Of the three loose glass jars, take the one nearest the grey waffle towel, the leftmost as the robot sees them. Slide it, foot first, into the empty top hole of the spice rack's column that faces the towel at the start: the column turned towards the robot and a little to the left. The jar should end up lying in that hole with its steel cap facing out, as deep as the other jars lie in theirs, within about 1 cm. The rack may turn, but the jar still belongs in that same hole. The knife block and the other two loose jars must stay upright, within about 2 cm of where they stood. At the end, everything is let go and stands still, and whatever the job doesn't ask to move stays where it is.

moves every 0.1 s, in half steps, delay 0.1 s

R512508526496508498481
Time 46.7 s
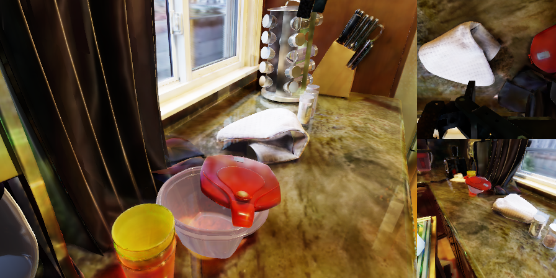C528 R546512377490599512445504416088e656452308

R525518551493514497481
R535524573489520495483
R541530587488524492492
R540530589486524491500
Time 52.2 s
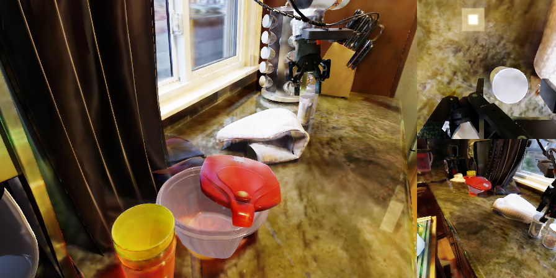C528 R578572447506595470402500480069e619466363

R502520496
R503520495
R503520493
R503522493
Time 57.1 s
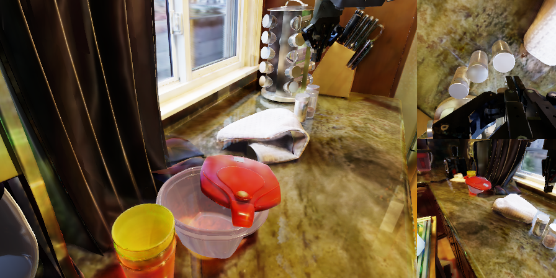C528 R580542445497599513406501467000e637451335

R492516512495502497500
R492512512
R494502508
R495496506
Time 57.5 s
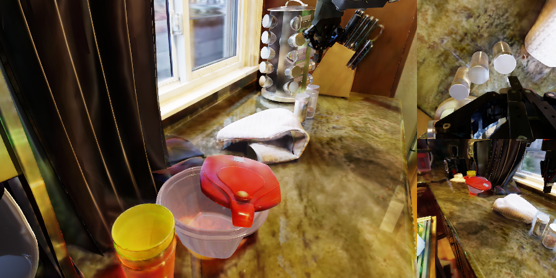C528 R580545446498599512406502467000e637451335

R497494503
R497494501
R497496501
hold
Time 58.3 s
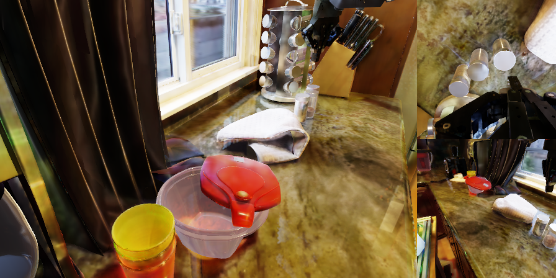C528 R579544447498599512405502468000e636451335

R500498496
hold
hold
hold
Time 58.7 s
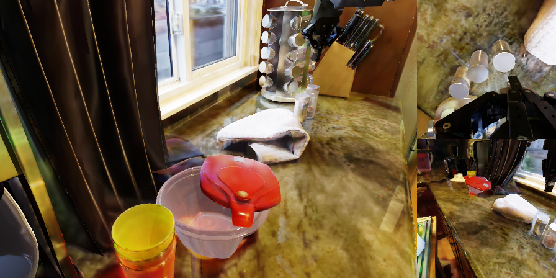C528 R579544446498599511405501468000e636451335

hold
hold
R496514505489510499540
R491530511478522499540
R486544520472530498540
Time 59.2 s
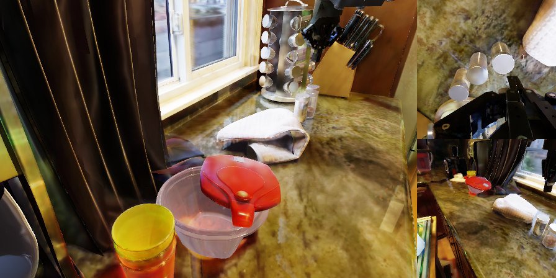C528 R579545445498600506404500472011e635452338

R484554530469536497540
R486560531467538496540
R488560532467538496540
R491558529467538496532
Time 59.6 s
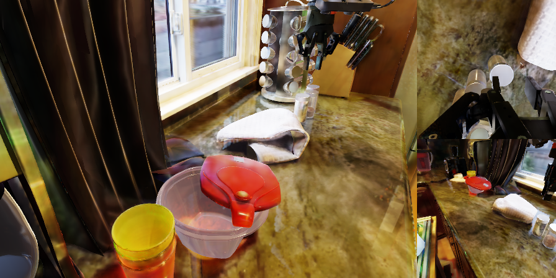C528 R577552446498599489401497490044e629456347

R493554525469538495524
R496540522478528496516
R498534519484522497507
R500528515490516498500
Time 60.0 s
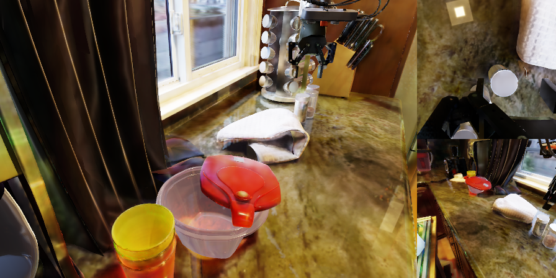C528 R576560448497597476400499505069e623461357

R499524511492512498500
R503520508492510498500
R503520508494510499500
R505520509494510499500
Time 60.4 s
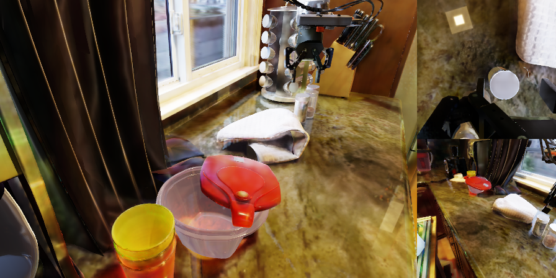C528 R575563449497596473400499509068e621463360

R505522509494510499500
R506520507494510499500
R506514507496508498500
R506508507
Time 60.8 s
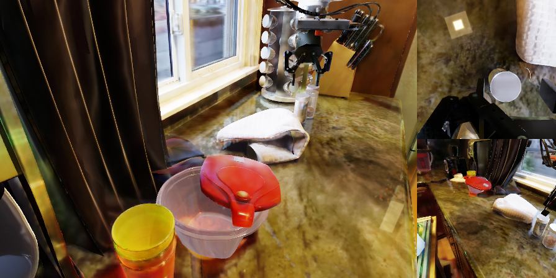C528 R575566449496595470401500512068e620465362

R504504506
R504502506
R505502504
R505502504
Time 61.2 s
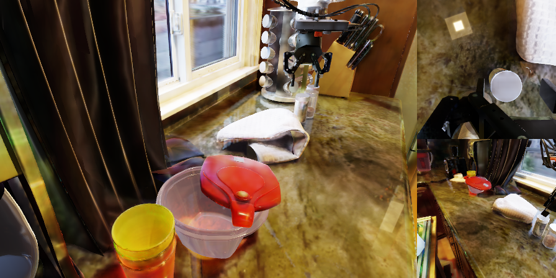C528 R576566449496595470401500513068e620465362

R503502503
hold
hold
hold
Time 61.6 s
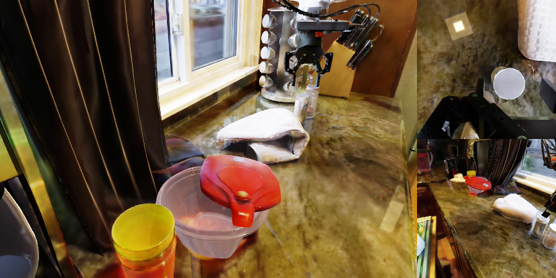C528 R576566450496595470401501514068e620465363

hold
hold
hold
hold
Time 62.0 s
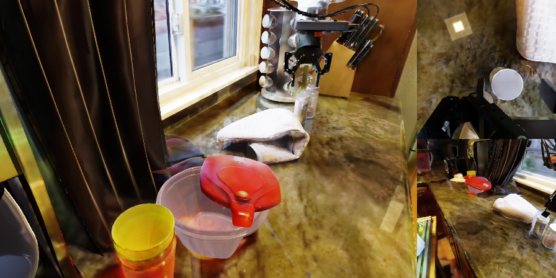C528 R576566450496595470401501514068e620466363

hold
R503518499
R501532498
R500536500
R500542500
R498540504
R497536505
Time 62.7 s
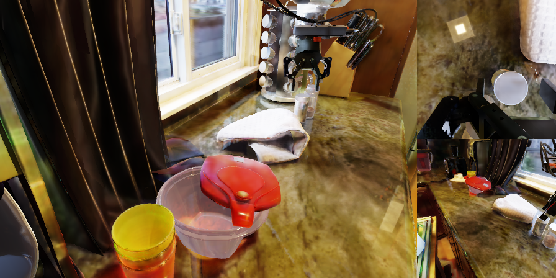C528 R576571449497595468401502514068e619467364

R497530505505498504500
R498528504505498504500
R500526504506498505500
R500528504506498505500
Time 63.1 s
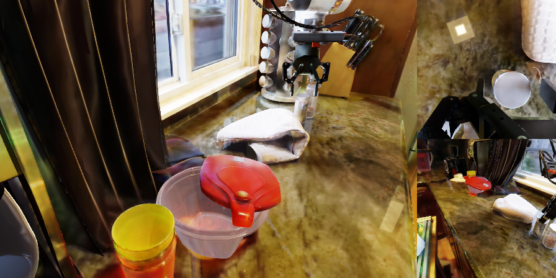C528 R576574449497595467401502515068e619468366

R501528503506498505500
R499522502505496504500
R499516502505496504500
R498512504506496505500
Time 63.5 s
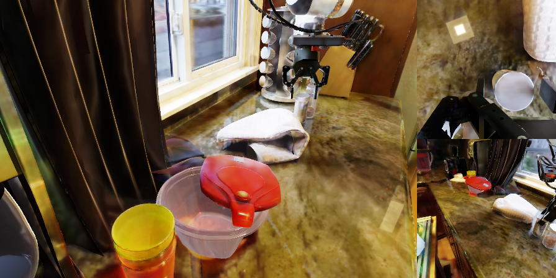C528 R576576449497594467401502515068e618468366

R500510504506496505500
R500508504507496503500
R501508503507496503500
R502506501505496504500
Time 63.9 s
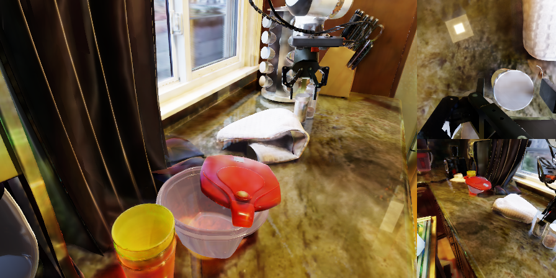C528 R576577450497595469401501515068e618468366

R502502496
R502498496
R502494496
R502492496
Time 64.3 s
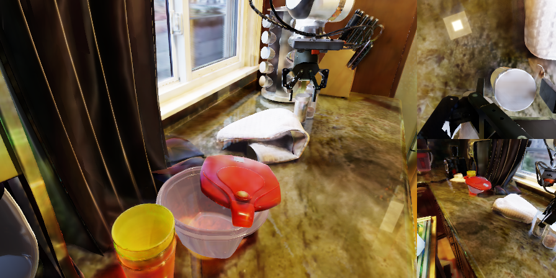C528 R576578450496595470401500513068e619468366

R501494498
hold
hold
hold
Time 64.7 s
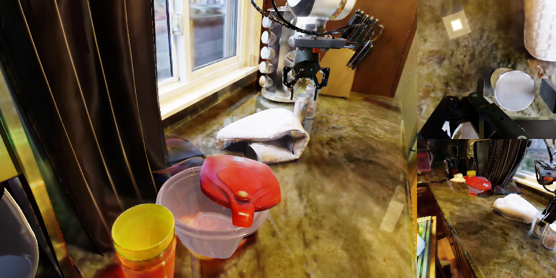C528 R576577450495595470401499513068e619467365

hold
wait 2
R499502502501500498460
R499502502501500498460
R499502502501500498460
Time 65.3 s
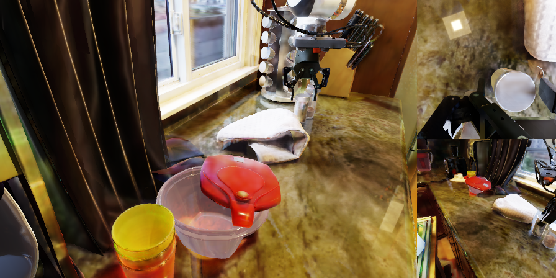C528 R576577449495595470401499513057e619467365

R499502502501500498460
R499502502501500498460
R499502502499500497460
R499502502499500497460
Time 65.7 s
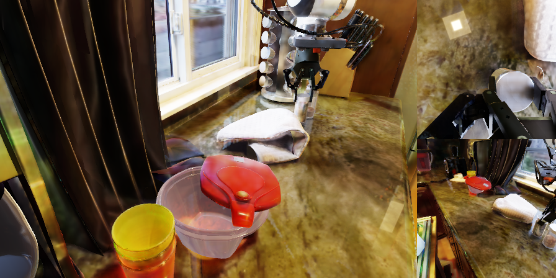C528 R576577449495595470401499513044e619467365

R499502502499500497460
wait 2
R503502503
R503502503
R502474501499494497490
R502446496499486497490
